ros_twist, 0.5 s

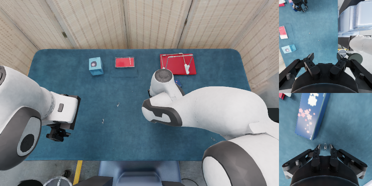R 526 -85 19, 0 0 -100, -76 -65 0, 32. L 331 245 321, 1 -1 -100, -100 1 -1, 85. Camera 233 -13 866, 38 3 -92, 7 -100 0

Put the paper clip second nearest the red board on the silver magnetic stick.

right_twist: {linear: {x: 0.001, y: -0.001, z: 0.001}, angular: {x: 0.00, y: 0.00, z: -0.01}}
right_gripper: {position: 0.000}
left_twist: {linear: {x: 0.000, y: 0.000, z: 0.000}, angular: {x: 0.00, y: 0.00, z: 0.00}}
left_gripper: {position: 0.085}
